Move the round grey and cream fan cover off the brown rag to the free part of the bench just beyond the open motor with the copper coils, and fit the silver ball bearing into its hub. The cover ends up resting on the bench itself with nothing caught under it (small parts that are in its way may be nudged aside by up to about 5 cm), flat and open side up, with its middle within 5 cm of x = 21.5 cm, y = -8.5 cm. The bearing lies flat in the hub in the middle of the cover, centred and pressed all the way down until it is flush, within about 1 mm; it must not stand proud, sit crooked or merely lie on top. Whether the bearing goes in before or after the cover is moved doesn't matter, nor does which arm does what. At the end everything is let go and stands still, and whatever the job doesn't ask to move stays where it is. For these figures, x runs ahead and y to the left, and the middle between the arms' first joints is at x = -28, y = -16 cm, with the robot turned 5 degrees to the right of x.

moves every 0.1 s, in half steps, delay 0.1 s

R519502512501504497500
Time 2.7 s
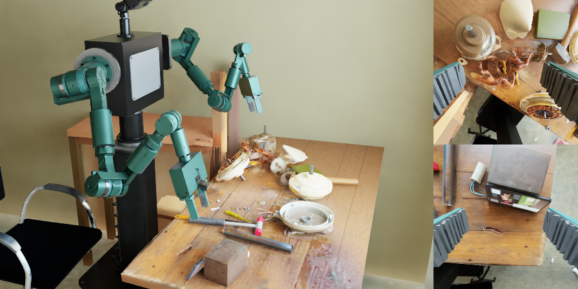C521 R490686579526596491467500405080e425664581 L550670804529595490532480407080e509654778

R543502525502510493500 L497502503
R571504543504514488489 L499502503
R590506555505518485489
R596508559505520485489
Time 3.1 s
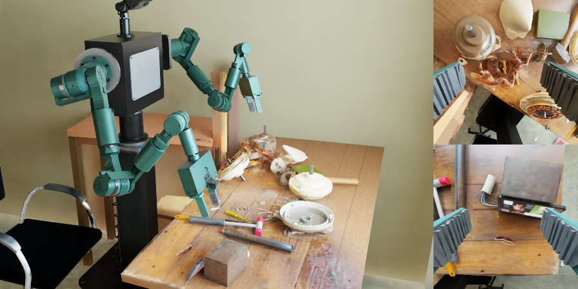C521 R501687586531595490460504408073e430665588 L550670804529595490532480407080e509654778

R595510557505520483492 L499502503
R595514557505518483491
R594518560505518485494
R593522558505518485494
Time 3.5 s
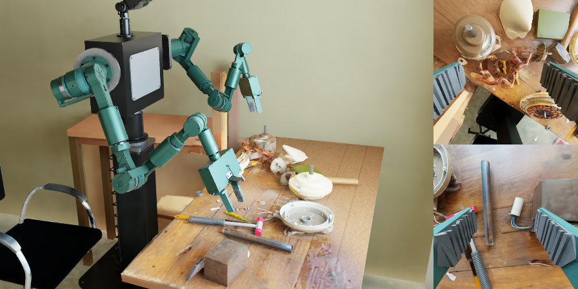C521 R521690598540591488448512416061e437666603 L550670804529595490532480407080e509654778

R592526556505518485495
R591532557505518485495
R589534557505518485500
R588536556505518485500
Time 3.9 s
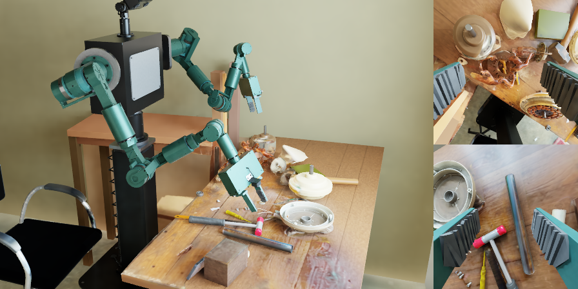C521 R541697610548586485438522424055e443664618 L550670804529595490532480407080e509654778

R588540556503516486500
R572534546502514489500
R556528537503512490500
R540518524502508493500
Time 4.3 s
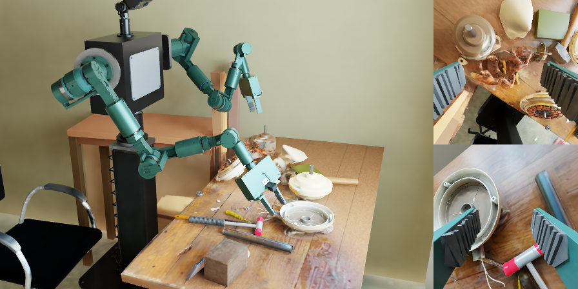C521 R558705621555582481432530433054e448660629 L550670804529595490532480407080e509654778

R527510516503504497500
R513504508e509492495
R503500503
hold
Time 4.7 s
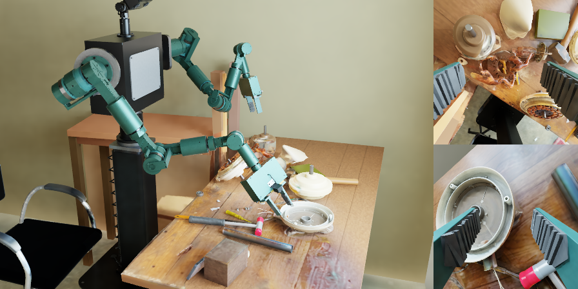C521 R562707624556580481431533435054e451657631 L550670804529595490532480407080e509654778

hold
hold
R505512496
R506522494
R505514496
